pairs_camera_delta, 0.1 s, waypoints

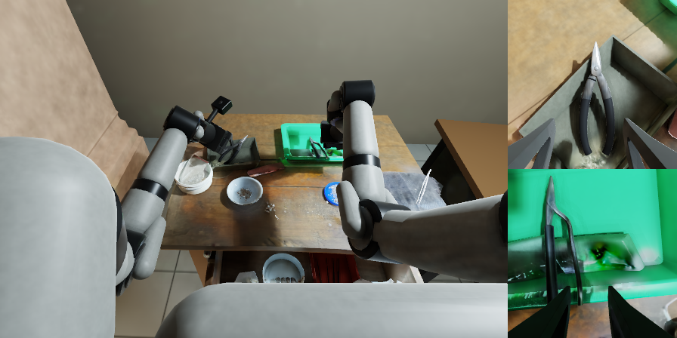R 235 -69 751, 4 33 94, 100 7 -7, 31. L -92 -86 770, 41 13 90, 78 47 -42, 57. Base. Camera 574, 0 -69 -72

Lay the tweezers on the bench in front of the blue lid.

R: position x=+17 y=+5 z=-8 grip=+1 | L: position x=+5 y=-23 z=-10 rotation rx=+1.7 ry=+0.2 rz=+0.3 grip=+1 | base forward=+0 left=+0 turn_left=-0.1
